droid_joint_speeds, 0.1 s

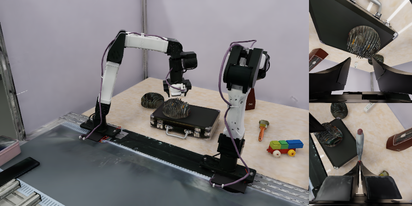R joints -2 81 65 -40 -48 -46, 335 -209 196, 41 73 -55, 86 -50 -3, 4. L joints -55 106 97 -75 1 96, 246 22 161, 4 -9 -100, -50 86 -10, 70. Camera -836 -459 670, 79 44 -42, 49 -87 0

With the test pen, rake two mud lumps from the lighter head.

[0.00, 0.00, 0.00, 0.00, 0.00, 0.00, 1.00, 0.15, 0.05, 0.14, 0.01, 0.31, -0.52, 0.25]
